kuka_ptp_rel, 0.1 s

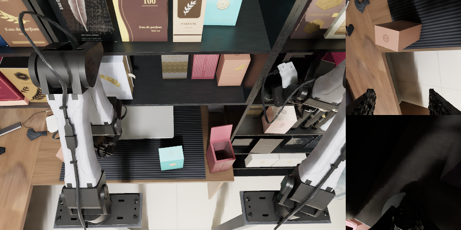R joints -21 121 44 21 -29 -34, 394 -300 394, 63 26 -73, 37 -93 -1, 21. L joints -1 129 29 17 -32 16, 230 313 313, 11 51 -85, -22 -82 -52, 53. Camera -88 49 1132, 47 -1 -89, -2 -100 0

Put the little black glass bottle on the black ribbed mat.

R: PTP_REL {A1 -0.12, A2 -0.81, A3 -0.29, A4 -0.23, A5 -0.10, A6 -0.09}
R: GRIP(16.4)
